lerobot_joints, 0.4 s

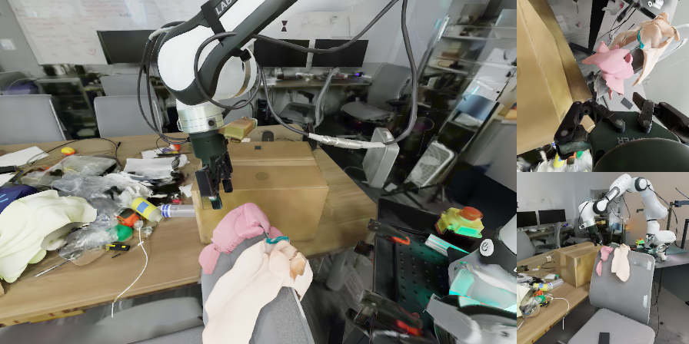R joints 11 32 -3 -97 12 112 -18, 579 130 401, -31 16 -94, -31 92 25, 77. Camera 336 431 764, 37 -72 -59, -88 -47 3
{"j1.pos": 10.7, "j2.pos": 32.3, "j3.pos": -2.8, "j4.pos": -97.0, "j5.pos": 12.4, "j6.pos": 112.4, "j7.pos": -18.3, "grip.pos": 93}

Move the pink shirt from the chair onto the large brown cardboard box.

{"j1.pos": 11.0, "j2.pos": 36.9, "j3.pos": -2.1, "j4.pos": -91.2, "j5.pos": 13.5, "j6.pos": 110.7, "j7.pos": -16.6, "grip.pos": 94}
